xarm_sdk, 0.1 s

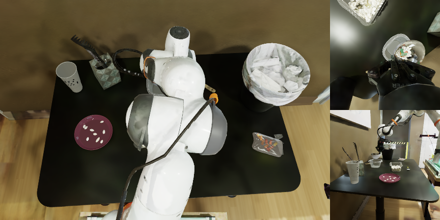R 676 -71 169, 7 7 -99, 64 76 10, 4. Camera 33 -48 1137, 45 0 -89, 1 -100 0
arm.set_servo_cartesian([676.0, -71.4, 168.9, 174.0, 0.5, 139.9])
arm.set_gripper_position(35)

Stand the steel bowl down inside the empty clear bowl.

arm.set_servo_cartesian([685.5, -71.5, 166.6, 173.6, 0.3, 140.1])
arm.set_gripper_position(0)
